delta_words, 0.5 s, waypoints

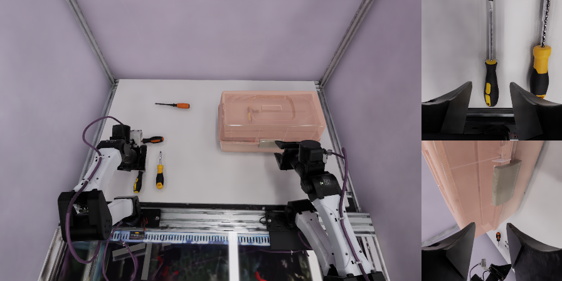R 244 751 423, -4 58 82, 4 82 -58, 46. L -318 876 403, 2 95 32, 100 -1 -3, 57. Camera 944, -1 85 52, 100 1 0

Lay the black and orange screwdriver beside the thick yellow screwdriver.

R down 1 tipaway 0 open 1 L left 1 up 4 away 2 tipaway 0 open 1
